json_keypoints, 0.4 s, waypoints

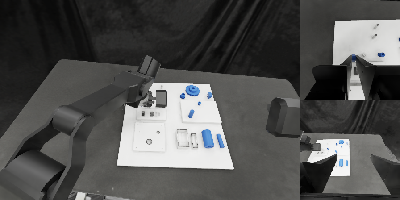R 353 -251 286, 77 1 -64, 0 -100 0, 86. L 529 88 51, 50 3 -87, 4 -100 -1, 6. Camera 143 35 547, 62 3 -78, 8 -100 2
{"right": {"points": [260.5, -252.0, 362.0, 352.8, -198.4, 285.8, 353.2, -304.1, 285.3]}, "left": {"points": [468.6, 84.9, 155.1, 529.2, 74.8, 51.2, 528.1, 101.2, 51.4]}}

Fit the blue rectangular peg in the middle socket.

{"right": {"points": [260.5, -251.8, 362.1, 352.8, -198.0, 286.0, 353.3, -304.0, 285.5]}, "left": {"points": [429.8, 75.9, 153.8, 490.4, 69.4, 49.9, 489.4, 89.9, 50.1]}}
